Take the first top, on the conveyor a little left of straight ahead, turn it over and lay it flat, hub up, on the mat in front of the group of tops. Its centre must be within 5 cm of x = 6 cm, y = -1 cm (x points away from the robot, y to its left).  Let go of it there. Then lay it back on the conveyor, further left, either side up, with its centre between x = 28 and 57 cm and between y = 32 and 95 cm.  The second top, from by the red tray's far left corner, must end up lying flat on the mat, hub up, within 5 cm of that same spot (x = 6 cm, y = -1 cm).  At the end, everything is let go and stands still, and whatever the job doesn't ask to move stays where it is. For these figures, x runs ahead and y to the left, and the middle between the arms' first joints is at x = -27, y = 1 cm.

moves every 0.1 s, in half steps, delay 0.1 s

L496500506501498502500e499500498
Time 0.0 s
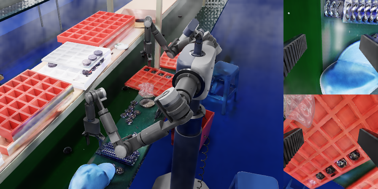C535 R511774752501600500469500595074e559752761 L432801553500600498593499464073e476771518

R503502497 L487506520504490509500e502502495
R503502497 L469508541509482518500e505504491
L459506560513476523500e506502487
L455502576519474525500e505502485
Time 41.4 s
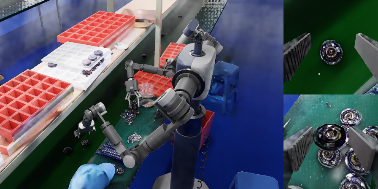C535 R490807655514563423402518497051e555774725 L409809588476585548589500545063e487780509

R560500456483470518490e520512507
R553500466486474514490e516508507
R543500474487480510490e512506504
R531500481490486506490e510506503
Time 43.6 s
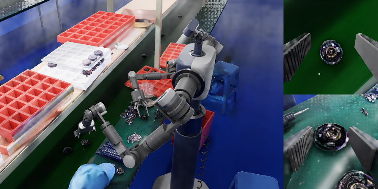C535 R504819645526553419405500469051e562778726 L409809588476585548589500545063e487780509

R500502500500500500515
R500500500500500500512
hold
hold
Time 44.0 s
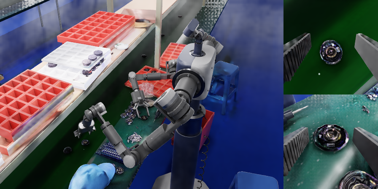C535 R505820644526553419405500469063e562778725 L409809588476585548589500545063e487780509

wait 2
R500476500500500500505
R500452500500500500505
R498436501500500500508
R498428501500500500506
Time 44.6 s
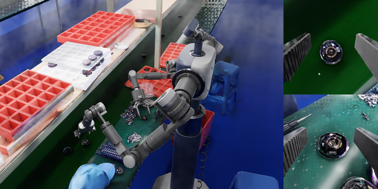C535 R506815644527553420405501469066e562778726 L409809588476585548589500545063e487780509

R498434501501500502507
R498440501501500502505
R498468501
R498492501
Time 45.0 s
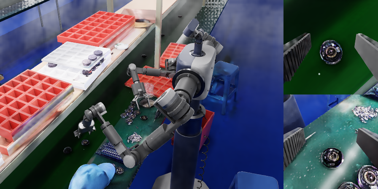C535 R505802644526553420405501469072e559776727 L409809588476585548589500545063e487780509

hold
hold
hold
hold
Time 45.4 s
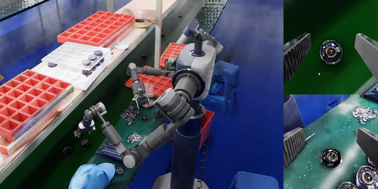C535 R505801644526554420405501469072e559776727 L409809588476585548589500545063e487780509

hold
hold
hold
hold
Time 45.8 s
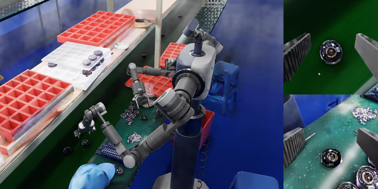C535 R505801644526554420405501469072e559776727 L409809588476585548589500545063e487780509

hold
hold
hold
hold
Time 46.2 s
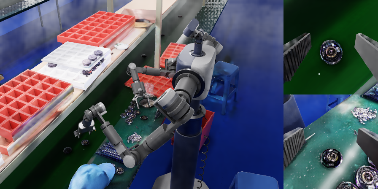C535 R505801644526554420405501469072e559776727 L409809588476585548589500545063e487780509

done
